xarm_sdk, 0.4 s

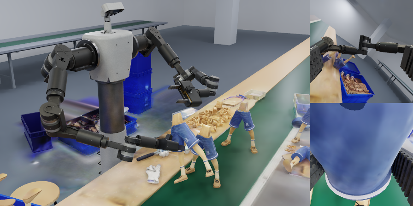R 628 -249 256, 31 85 -41, 94 -21 27, 63. L 543 -137 478, -26 -95 19, -72 32 62, 80. Camera 1326 -1485 1000, -52 78 -34, 83 56 0
right.set_servo_cartesian([627.6, -248.6, 256.0, 146.8, -60.4, 106.8])
right.set_gripper_position(671)
left.set_servo_cartesian([543.3, -136.6, 478.2, 73.0, -49.9, -2.0])
left.set_gripper_position(848)

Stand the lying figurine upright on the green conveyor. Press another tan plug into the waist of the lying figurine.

right.set_servo_cartesian([640.2, -235.6, 194.2, 187.9, -67.8, 69.9])
right.set_gripper_position(240)
left.set_servo_cartesian([542.5, -138.0, 476.3, 72.9, -50.0, -2.0])
left.set_gripper_position(850)
